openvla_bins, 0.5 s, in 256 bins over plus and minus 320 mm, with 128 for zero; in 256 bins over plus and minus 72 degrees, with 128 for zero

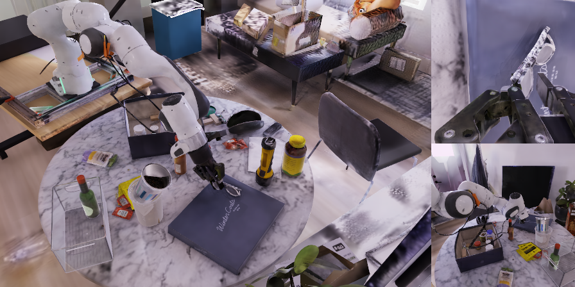R 8 147 1217, 43 83 35, 71 -7 -70, 26. Camera 972, 0 -76 -65

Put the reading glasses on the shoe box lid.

128 128 128 128 128 128 72
